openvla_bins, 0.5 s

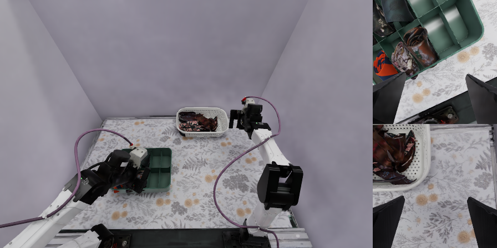R 302 -4 873, 3 -24 97, 100 4 -2, 92. L -213 231 660, 28 11 95, 88 36 -30, 87. Camera 854, 0 -67 -74

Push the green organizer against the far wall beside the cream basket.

128 128 128 128 128 128 254 107 157 122 128 94 86 255
